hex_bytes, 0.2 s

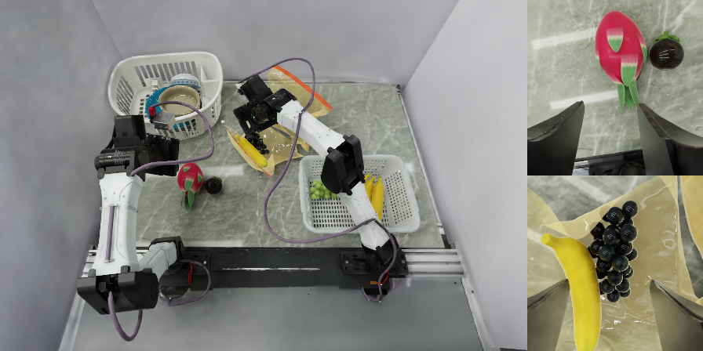R -23 811 614, -30 83 47, 84 0 54, 72. L -268 706 406, 11 80 60, 99 0 -17, 50. Camera 923, 1 88 47, 100 -1 0

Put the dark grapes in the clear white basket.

7B08298C79997EB7F32D48008008008008008006D0
